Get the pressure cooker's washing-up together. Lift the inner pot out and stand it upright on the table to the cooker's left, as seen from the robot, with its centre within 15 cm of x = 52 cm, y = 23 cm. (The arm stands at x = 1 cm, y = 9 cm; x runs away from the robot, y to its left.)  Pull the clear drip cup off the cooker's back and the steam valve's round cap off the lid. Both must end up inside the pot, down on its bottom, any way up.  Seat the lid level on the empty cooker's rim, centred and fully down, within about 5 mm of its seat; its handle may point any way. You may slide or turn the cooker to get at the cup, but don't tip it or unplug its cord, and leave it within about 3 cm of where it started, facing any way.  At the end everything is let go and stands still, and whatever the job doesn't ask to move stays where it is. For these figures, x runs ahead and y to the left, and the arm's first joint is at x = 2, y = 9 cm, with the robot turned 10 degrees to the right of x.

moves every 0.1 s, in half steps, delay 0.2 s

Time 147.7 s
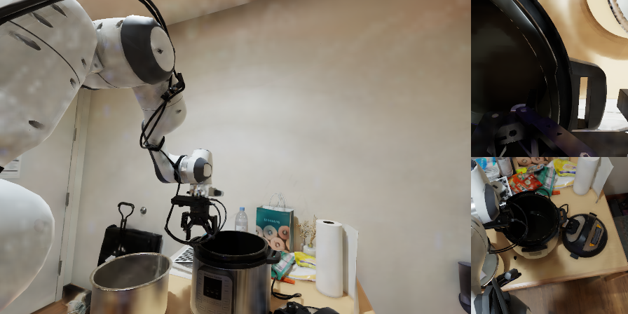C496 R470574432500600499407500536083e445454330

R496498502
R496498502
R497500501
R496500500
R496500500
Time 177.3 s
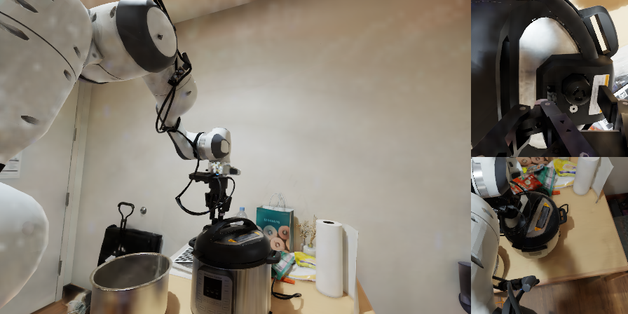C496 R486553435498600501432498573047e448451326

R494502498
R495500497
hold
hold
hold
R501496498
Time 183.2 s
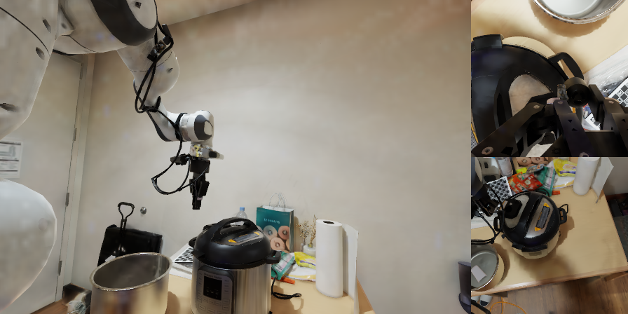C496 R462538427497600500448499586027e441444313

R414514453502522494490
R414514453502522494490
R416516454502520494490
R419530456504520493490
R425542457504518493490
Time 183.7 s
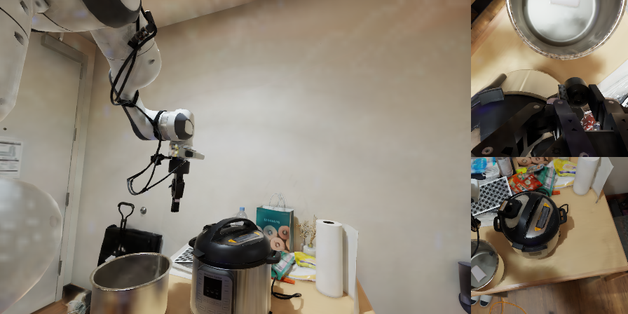C496 R446540421497600498460500592027e438441307

R431552459504518493490
R450572466503512495490
R468584475503508495490
R482590484503504495490
R492572490
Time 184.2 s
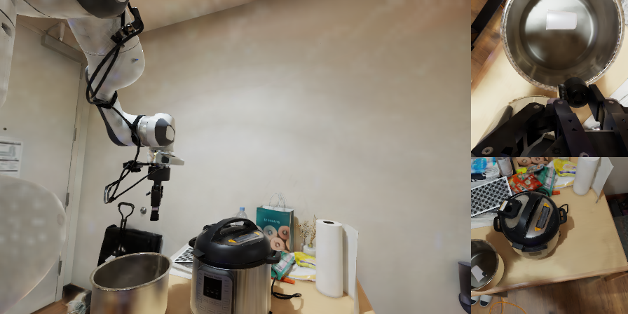C496 R433549415498600499470500595027e435440304

R497566498
R498558503
R500554504
R500552504
R500546504
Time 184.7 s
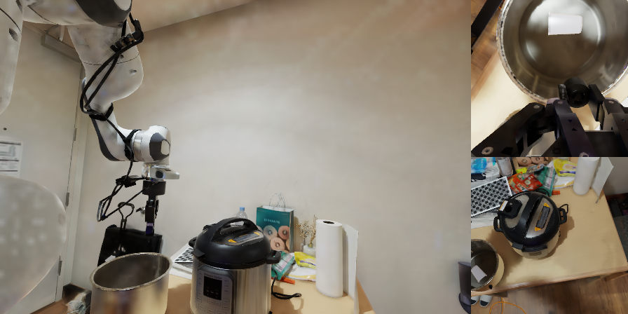C496 R432560413498600499472500596027e435441306

R500540504
R498534506
R497532505
R498530503
R498530503
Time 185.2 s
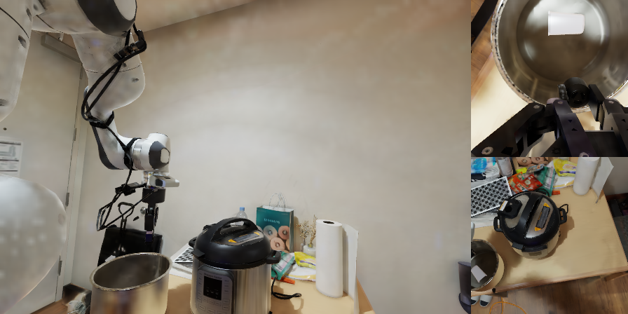C496 R432565413498600499472500596027e435442309

R498526503
R498520503
R498516503
R498512503
R498512503
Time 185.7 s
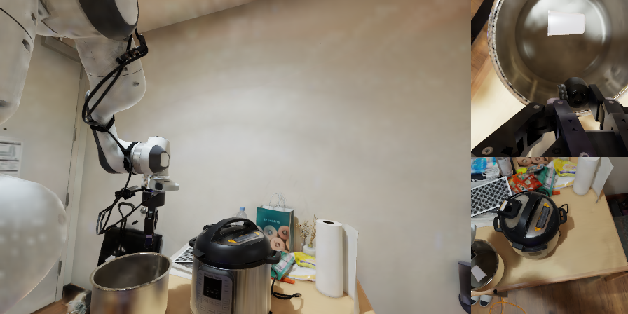C496 R432567413498600499472500596027e435443310

R496510502
R497508501
R500504500
hold
hold
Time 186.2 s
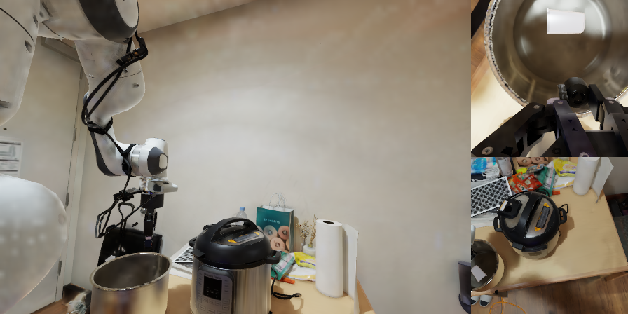C496 R432569413500600500471500596027e435443311

hold
R502528501
R502558501
R501568498
R501584498
R502590501
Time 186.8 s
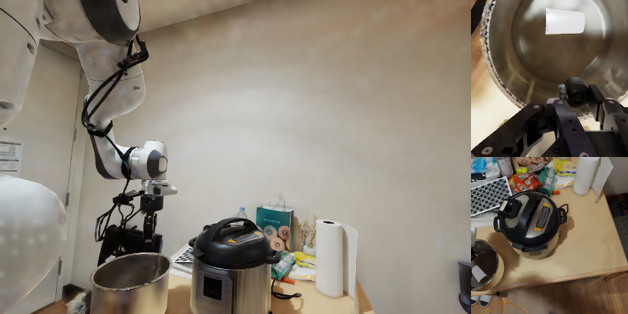C496 R432575413500600501471499596027e435444315

R501596503
R501600503
R501602503
R502602504
R502602504
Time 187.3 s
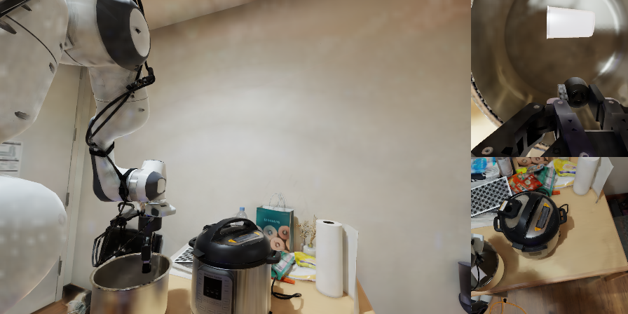C496 R431593413499600501470499596027e435450325

R504600505
R505592508
R505568510
R506556513
R506548516
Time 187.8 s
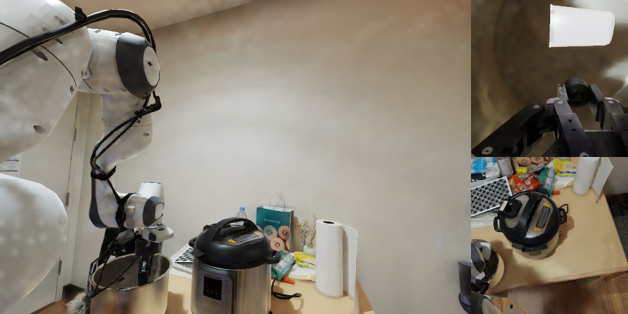C496 R431609411499600500470499596027e436456334

R506542516
R508540514
R506534513
R506530513
R507520511
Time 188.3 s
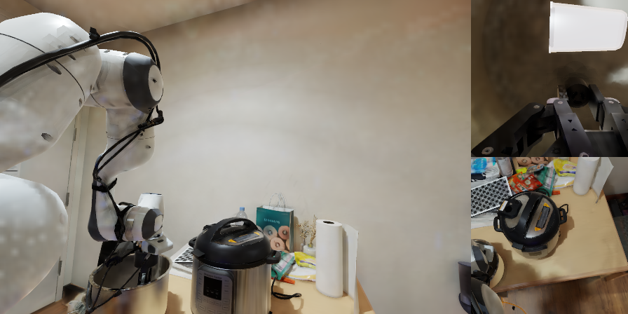C496 R431616412499600500471499596027e436461340

R507518511
R509518513
R509520513
R507520511
R508516510
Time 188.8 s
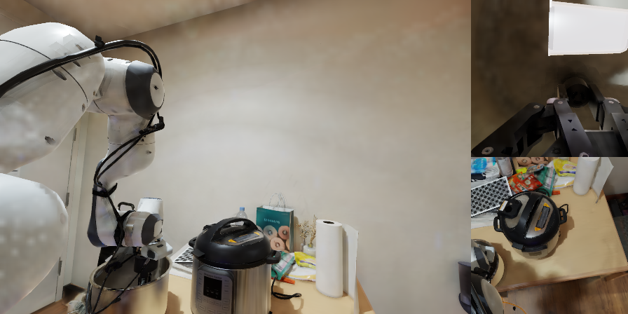C496 R431619412499600500471499596027e436464342

R508512510
R508508510
R508504510
R508502510
R508502510
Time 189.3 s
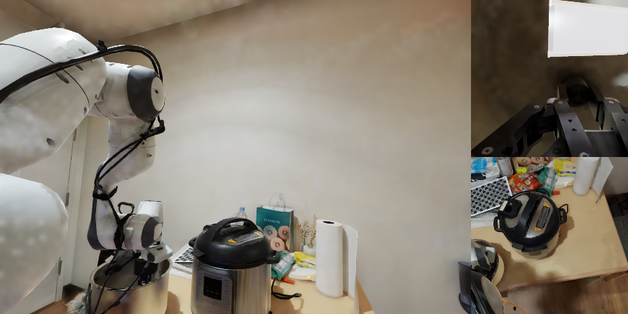C496 R431621412499600500471499596027e435465343

R506504509
R504504505
hold
hold
hold
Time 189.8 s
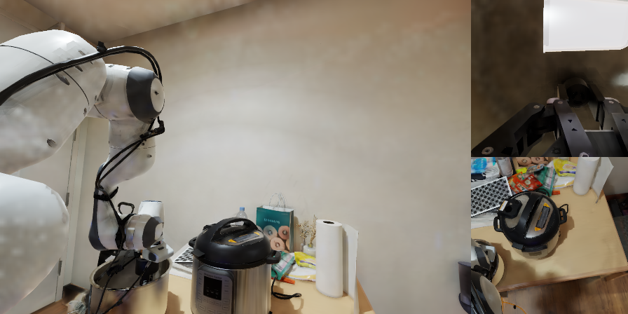C496 R432622414500600501471499596027e435465343

hold
hold
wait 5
R499498497500500500519
R499498497500500500519
R499498497500500500519
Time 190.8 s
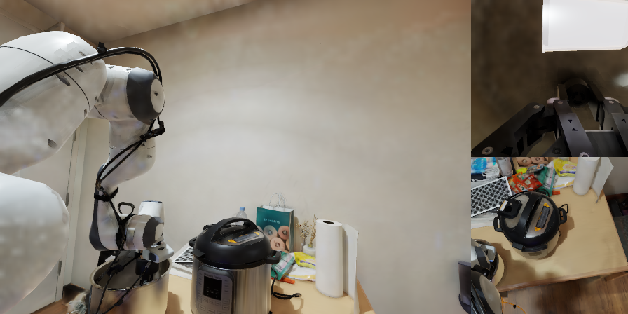C496 R432622414500600500471500596027e435466344

R499498497500500500512
hold
hold
hold
hold
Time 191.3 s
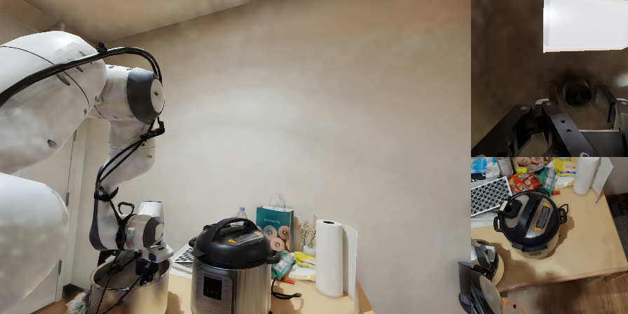C496 R432622413500600500471500596045e435464343

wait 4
R500464500
R500430500
R501386498
R499354494
R499336490
R498330485
R496332483
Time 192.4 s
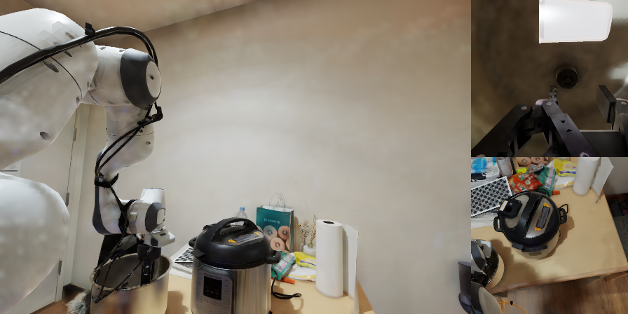C496 R432602416501600500471500596045e435456332

R495338482
R494342484
R492344486
R490346489
R490344494
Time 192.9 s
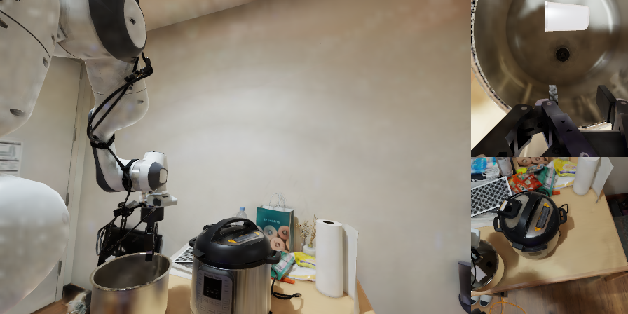C496 R433572414502600500471501596045e435444314

R488390500
R488436504500500507500
R487478506498500506500
R487502509498498506500
R488508511498498506500
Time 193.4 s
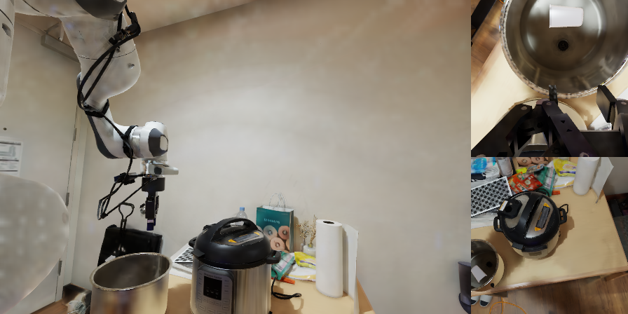C496 R433554412502600501472500596045e435440303

R489506514498498506500
R490506512
R493504515
R495500511
R497500508
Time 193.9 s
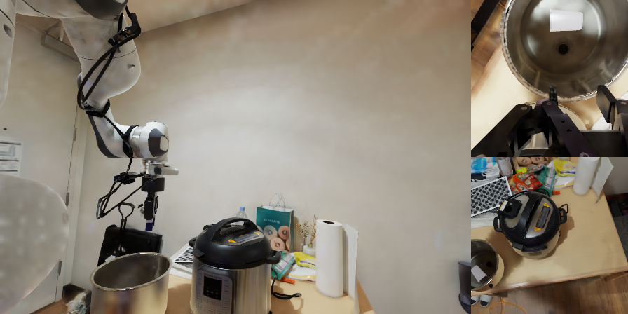C496 R432555413500600500471500596045e435440303

hold
hold
R502498497
R502498497
R502498497
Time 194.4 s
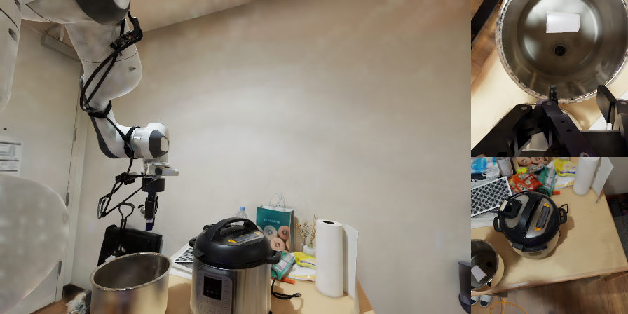C496 R432555414499600500471500596045e435441305

R502498497
R504498498
R502498497
hold
hold
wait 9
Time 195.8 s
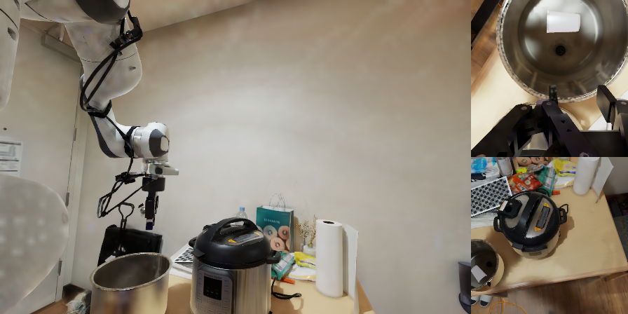C496 R432555414499600500471500596045e435441304

hold
hold
hold
hold
hold
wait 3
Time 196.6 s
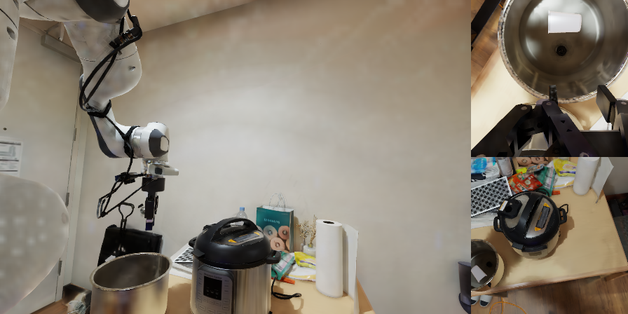C496 R432555413499600500471500596045e435441304

hold
hold
hold
hold
hold
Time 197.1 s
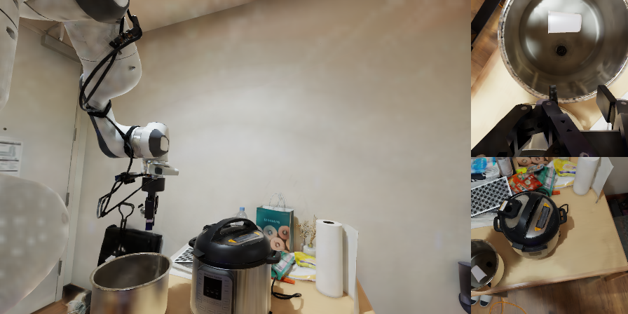C496 R432555413499600500471500596045e435441304

done
